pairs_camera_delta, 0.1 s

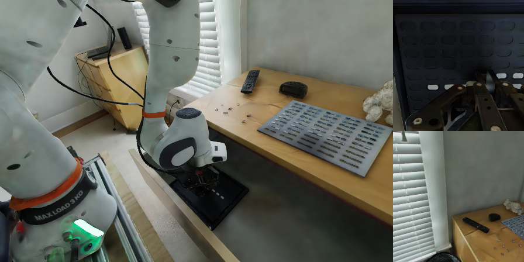R 39 215 726, 18 77 61, -66 -37 66, 12. Camera 407, -16 -78 -60

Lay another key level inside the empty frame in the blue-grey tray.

position x=-8 y=-29 z=-23 rotation rx=+0.0 ry=-0.3 rz=+0.1 grip=+1
